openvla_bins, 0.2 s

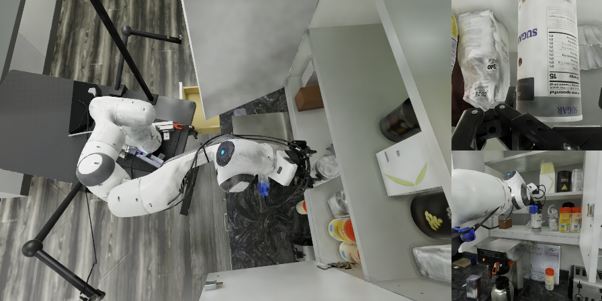R 294 51 764, 87 13 48, -3 -95 31, 88. Camera 1421, 0 -31 -95

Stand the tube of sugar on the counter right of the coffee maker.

134 128 128 128 128 128 255
